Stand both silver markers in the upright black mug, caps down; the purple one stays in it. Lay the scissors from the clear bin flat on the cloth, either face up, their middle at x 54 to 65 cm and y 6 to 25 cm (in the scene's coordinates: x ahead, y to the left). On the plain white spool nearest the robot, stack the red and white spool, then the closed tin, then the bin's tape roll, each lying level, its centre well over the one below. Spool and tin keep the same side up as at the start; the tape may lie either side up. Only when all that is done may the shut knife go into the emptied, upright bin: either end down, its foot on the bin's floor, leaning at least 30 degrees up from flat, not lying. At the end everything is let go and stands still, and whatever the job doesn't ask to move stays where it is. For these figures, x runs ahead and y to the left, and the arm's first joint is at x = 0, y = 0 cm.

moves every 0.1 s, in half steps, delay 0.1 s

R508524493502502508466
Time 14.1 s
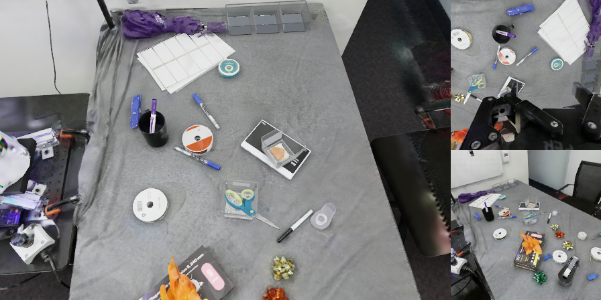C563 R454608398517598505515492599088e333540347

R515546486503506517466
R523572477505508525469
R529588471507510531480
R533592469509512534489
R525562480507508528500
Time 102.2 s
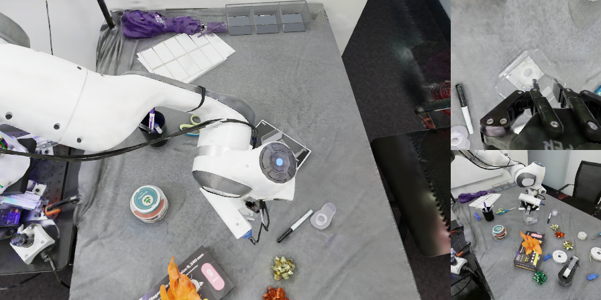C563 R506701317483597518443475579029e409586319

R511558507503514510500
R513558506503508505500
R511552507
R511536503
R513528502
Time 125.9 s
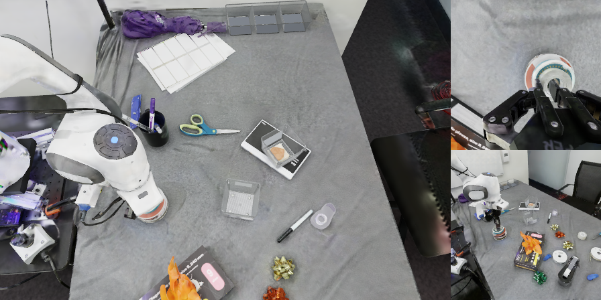C563 R441704311489599499518503598020e376549330

hold
R499502503500500500514
R499502503500500500511
R499502503500500500511
hold
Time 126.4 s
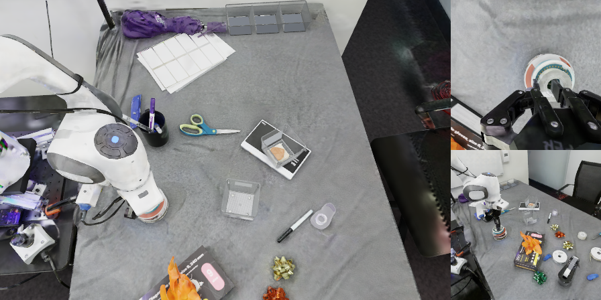C563 R441704312489599499518503598031e376549330

hold
R501494497
R501494497
R499494498
R499494498
R497494499
R497494499
R497496499
R497496499
R497496499
R497496499
R496498500
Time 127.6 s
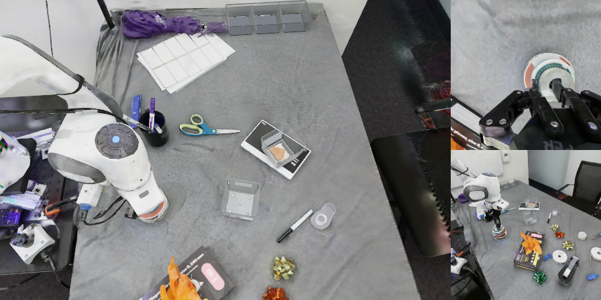C563 R442704312489599499518503598031e376549330

R496498500
R494500501
R494500501
R497474502
R499448503
R499422517499490503500
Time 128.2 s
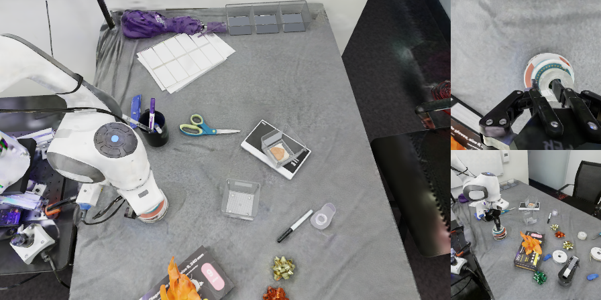C563 R442702312489599499518503598031e374548332

R496406533498482504500
R490404557495468508519
R483410577494458510519
R477422590493450511516
R474434594494446513506
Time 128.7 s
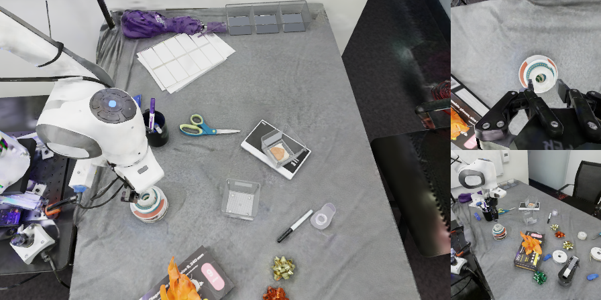C563 R441687320486599493502508600050e363543337

R473444592492444514500
R476452589492444514500
R478458588492444514500
R479460589492442514500
R480464591492442514500
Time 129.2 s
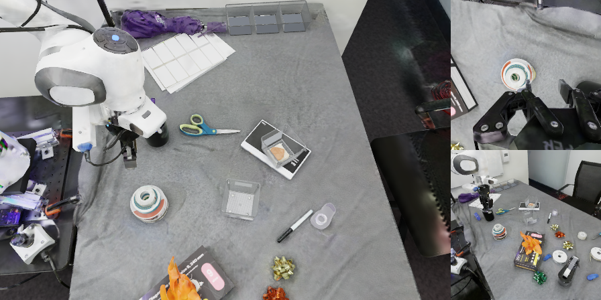C563 R436678336482596481470513594050e354541343

R480466591492442514500
R481470593492442514500
R482472595493442516500
R484476595493444516500
R485478597493444516500
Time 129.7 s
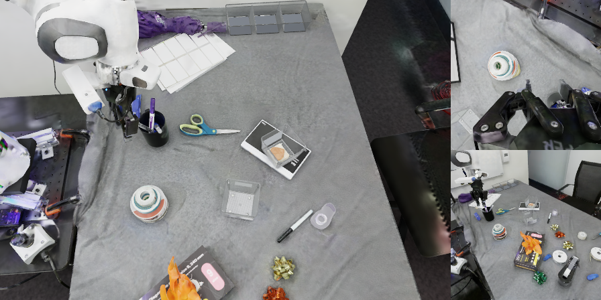C563 R431673352483593468439515578050e349540347

R489484599493444516500
R490488601494442517500
R490494604494442517500
R491502606492442518500
R490510608493444520500
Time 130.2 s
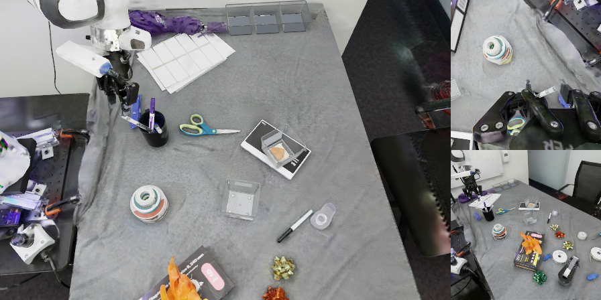C563 R427670367489590457416515553050e349541350

R489518611492444521500
R490528613493444523500
R491536615493444523500
R495532589497460518500
R495544586497462518500
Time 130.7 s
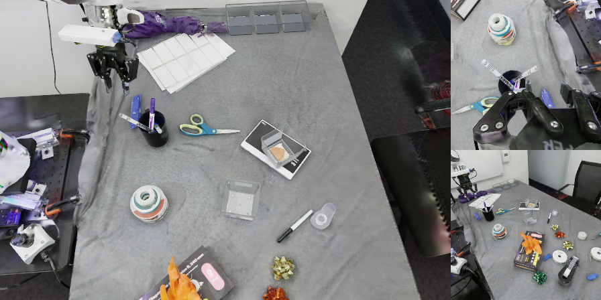C563 R424673383498586448403511523050e354542354

R496552584497462518500
R494554580497464518500
R492570581497468518500
R492582577497472518500
R494594576498472515500
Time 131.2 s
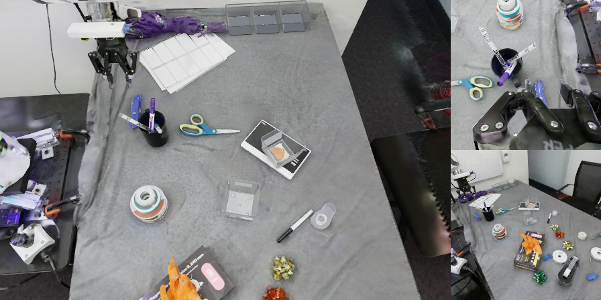C563 R422681392504583445400506503050e364546359

R494580564499482514500
R494586557502488511500
R497586550502492508500
R500586547504494507500
R498584543504496507500
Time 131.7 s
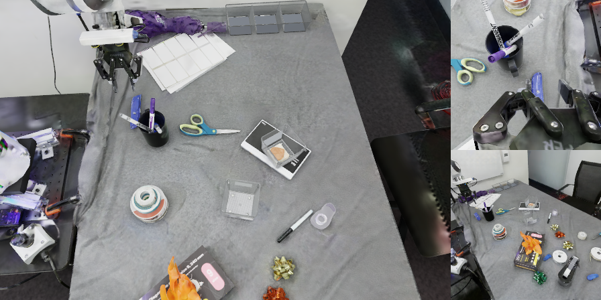C563 R422694397506582442400502492050e375552363

R498572540506498506500
R499564538505500504500
R500554535505500504500
R499548533
R498546532507500503500
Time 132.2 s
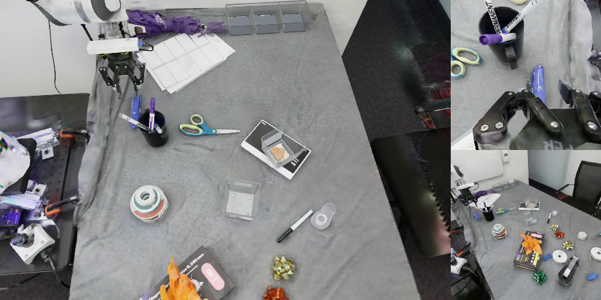C563 R422702398506581442400501491050e382556366

R497544530505500501500
R497542527
R496542528
R497538530505502504500
R497534530505502504500
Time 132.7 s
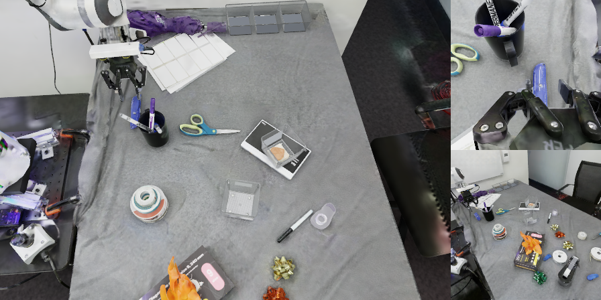C563 R422705398506582442400501490050e384559367

R498528529505502504500
R497524527
R496522525
R496522525
R494520522
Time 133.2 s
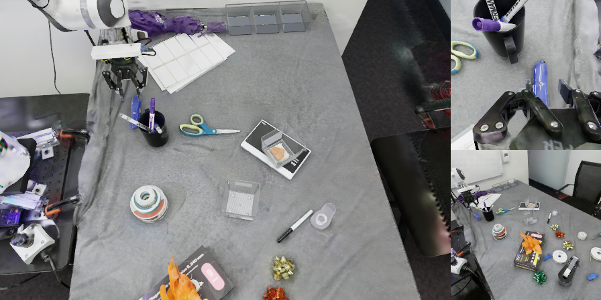C563 R422707400506582443400500491050e386560368

R496516516
R496508509
R498502504
hold
R499496498
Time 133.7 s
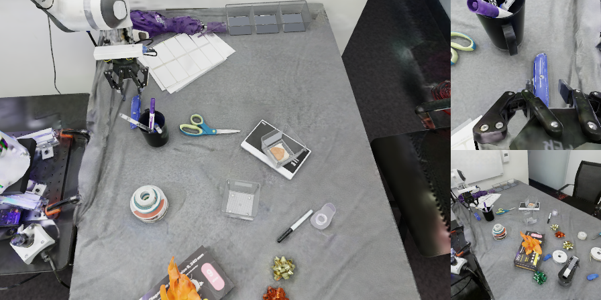C563 R422710402505583444400500491050e387562369

R496496498
R496496498
R498496497
R499496498
R499496498
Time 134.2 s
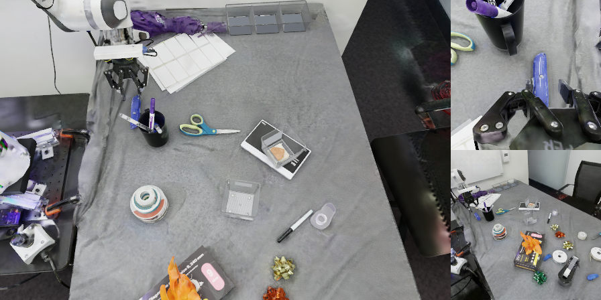C563 R421710402504583444400499492050e388562370

R499496498
R501496497
R499516494
R496538493500502500500
R496548493
R496556493
R498554497
R502550499
R505546504
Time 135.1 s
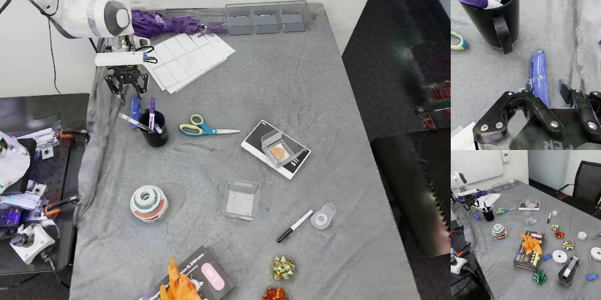C563 R420716400502583444400498493050e390565371

R509546507
R509536507
R509528507
R509520507
R510516506
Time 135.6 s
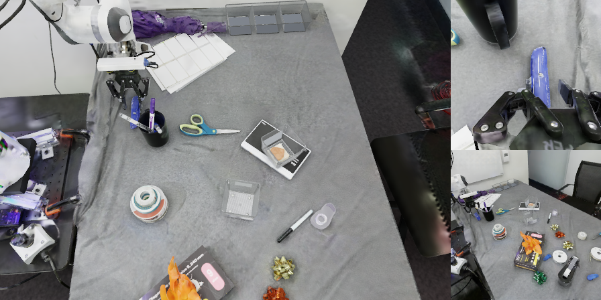C563 R420720401502583444400498494050e392568372

R510514506
R507514503
R504512502499500498460
R501508502499500498460
R500502500500500500460
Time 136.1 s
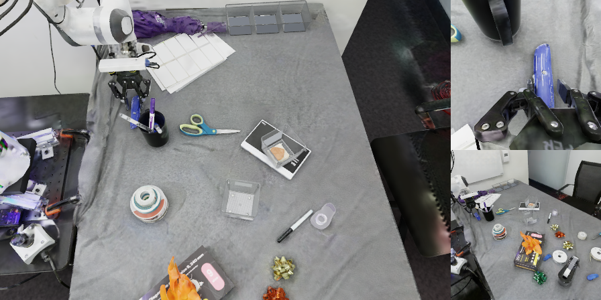C563 R421722401504583444400500493036e393569373

R500498500500500500464
R499472498500500500468
R499448498500500500468
R499412498500500500468
R496380498
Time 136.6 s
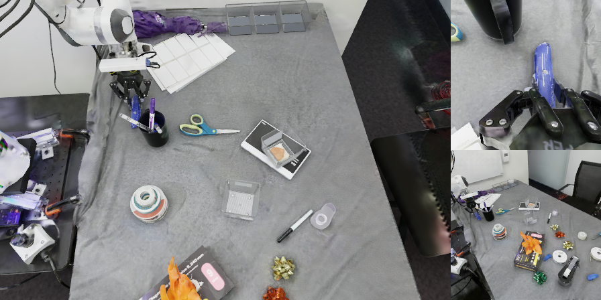C563 R422720402504583445400501493032e391567372

R492372491
R487376482
R483410475
R481442472497498507490
R479466473497498507490
